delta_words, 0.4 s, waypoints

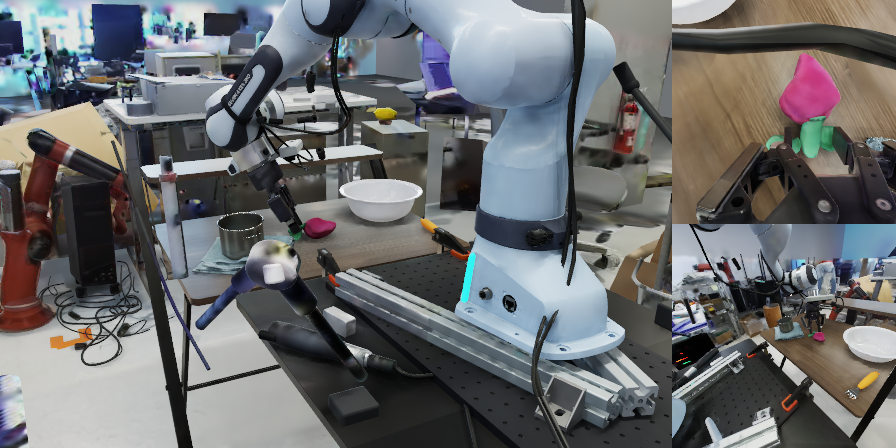R -92 468 1303, 50 86 -9, -2 -9 -100, 46. Camera 493, 0 33 94, 100 0 0

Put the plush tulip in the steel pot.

R right 8 down 5 near 3 tipaway 1 close 1
